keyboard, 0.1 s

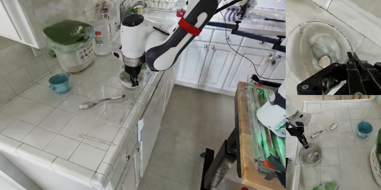R -47 484 631, -5 96 28, 19 29 -94, 4. Camera 537, 0 66 75, 100 0 0

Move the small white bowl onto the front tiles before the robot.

> x3
